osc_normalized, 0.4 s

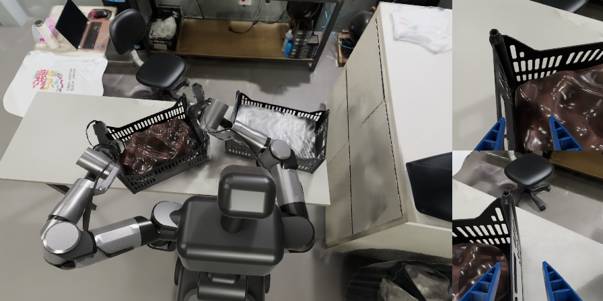R 550 189 256, 65 37 -67, 49 -87 -1, 39. L 329 516 252, 66 31 -68, 43 -90 1, 40. Camera -163 19 1234, 46 2 -89, 8 -100 2

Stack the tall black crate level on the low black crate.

[-0.017, 0.029, 0.003, -0.008, -0.007, 0.029, 0.20, -0.012, 0.089, 0.006, -0.006, 0.002, 0.077, 0.20]
